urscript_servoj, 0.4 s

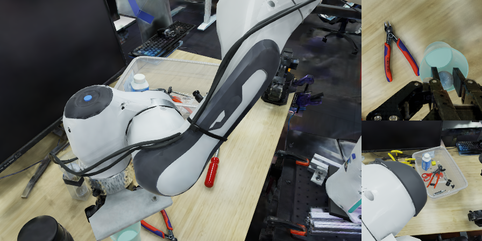R joints 14 25 20 -111 -12 135 81, 521 333 112, -1 -2 -100, 66 75 -2, 24. Camera 294 579 690, 26 -70 -67, -94 -35 0
servoj([0.2485, 0.4386, 0.3430, -1.9411, -0.2122, 2.3576, 1.4064])
rq_move(185)

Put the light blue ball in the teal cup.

servoj([0.2560, 0.5305, 0.3213, -1.9473, -0.2588, 2.4660, 1.4335])
rq_move(255)
